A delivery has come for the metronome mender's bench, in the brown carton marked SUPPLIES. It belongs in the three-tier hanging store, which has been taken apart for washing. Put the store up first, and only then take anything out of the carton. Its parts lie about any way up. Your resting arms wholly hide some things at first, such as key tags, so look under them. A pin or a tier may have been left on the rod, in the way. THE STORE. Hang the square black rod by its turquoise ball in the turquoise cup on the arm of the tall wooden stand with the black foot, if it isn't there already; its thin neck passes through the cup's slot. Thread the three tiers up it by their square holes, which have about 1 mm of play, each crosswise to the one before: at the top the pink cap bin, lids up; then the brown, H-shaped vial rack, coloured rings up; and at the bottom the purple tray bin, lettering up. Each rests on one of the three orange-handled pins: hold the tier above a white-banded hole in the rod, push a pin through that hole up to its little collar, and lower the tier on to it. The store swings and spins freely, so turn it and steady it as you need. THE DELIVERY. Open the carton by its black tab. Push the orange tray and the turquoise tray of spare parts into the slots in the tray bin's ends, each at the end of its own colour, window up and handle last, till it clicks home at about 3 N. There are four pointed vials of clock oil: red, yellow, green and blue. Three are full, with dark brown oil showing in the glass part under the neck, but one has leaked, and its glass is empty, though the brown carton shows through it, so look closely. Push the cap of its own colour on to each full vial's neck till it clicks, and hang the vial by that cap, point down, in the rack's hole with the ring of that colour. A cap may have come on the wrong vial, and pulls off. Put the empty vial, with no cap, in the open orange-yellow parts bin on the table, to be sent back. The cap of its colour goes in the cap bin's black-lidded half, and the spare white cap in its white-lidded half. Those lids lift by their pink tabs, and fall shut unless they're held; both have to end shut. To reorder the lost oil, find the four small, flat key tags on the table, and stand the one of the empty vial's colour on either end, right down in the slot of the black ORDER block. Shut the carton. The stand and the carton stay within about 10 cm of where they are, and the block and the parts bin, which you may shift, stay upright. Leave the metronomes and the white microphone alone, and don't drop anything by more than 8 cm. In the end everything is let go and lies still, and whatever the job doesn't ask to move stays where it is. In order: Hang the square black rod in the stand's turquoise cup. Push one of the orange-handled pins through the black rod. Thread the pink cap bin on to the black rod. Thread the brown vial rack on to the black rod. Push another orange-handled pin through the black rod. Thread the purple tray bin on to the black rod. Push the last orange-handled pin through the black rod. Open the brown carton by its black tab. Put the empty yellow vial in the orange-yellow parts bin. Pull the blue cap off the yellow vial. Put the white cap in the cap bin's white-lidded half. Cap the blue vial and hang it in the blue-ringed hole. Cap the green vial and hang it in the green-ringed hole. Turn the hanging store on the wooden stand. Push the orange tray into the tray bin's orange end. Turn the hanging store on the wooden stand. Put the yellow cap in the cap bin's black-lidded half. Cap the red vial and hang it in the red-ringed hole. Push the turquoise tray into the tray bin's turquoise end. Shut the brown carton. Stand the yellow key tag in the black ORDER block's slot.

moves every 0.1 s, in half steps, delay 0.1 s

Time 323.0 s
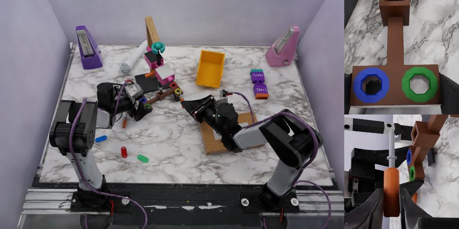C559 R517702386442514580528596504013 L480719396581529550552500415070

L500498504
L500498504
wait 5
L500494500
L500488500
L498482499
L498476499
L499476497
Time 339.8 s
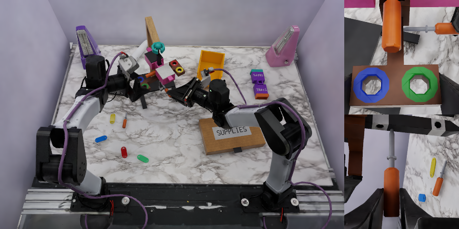C559 R503694393418512556523596513012 L480685397582529550552501415070

R494482513
R496482513
R496482513
R497482510
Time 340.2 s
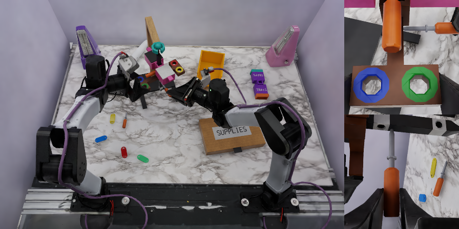C559 R503694394418512556523596513012 L480685397581529551552501415070

R498486508
R500490504 L503500495
R500492504 L503500495
R501492503 L503502495
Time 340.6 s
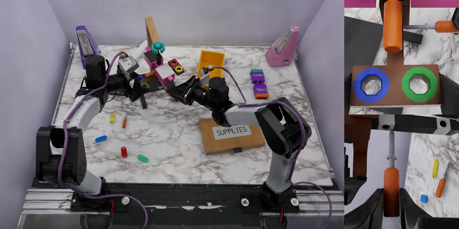C559 R502693394418512555523596513012 L480685397581529551553502415070

R501492503 L503500495
R501492503 L503500495
R501492503 L503502495
R501492503 L503500495
R501494503 L503500495
R501494503 L503500495
R501494503 L502500496
R501494503 L502500496
R501494503 L502500496
R501494503 L503500495
R502496501 L503500495
R502496501 L502500496
R502496501 L502500496
L502500496
R504498497 L502502496
R506500492 L502500496
R508502488
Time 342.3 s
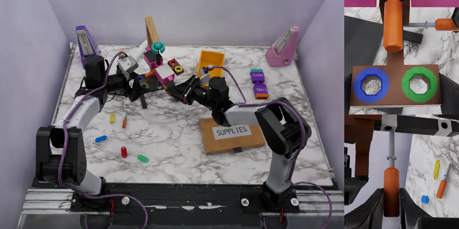C559 R502692394418511556522596514012 L480685397581529550552501415070

R510510480 L498500504
R510510480 L495500511501494503490
R509510482 L495500511503492504490
R508508484 L494500513503492504490
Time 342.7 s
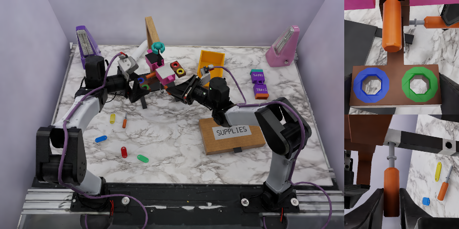C559 R502691394418510556522596515012 L480685395583528548550499413070

R508510484 L494500513503492504490
R508510484 L494500513503492504490
R508508484 L492500512503492504490
R507508486 L493500510503494504490
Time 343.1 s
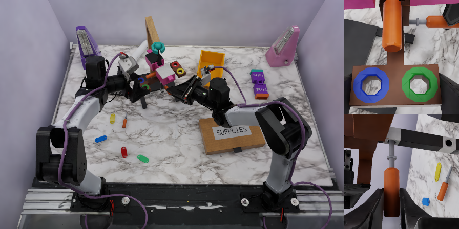C559 R503692394418509557522596515012 L480685396583529548551499414070

R504508488 L494498508
R502508492 L496496504
R498510495 L499496502
R498508495 L500496500
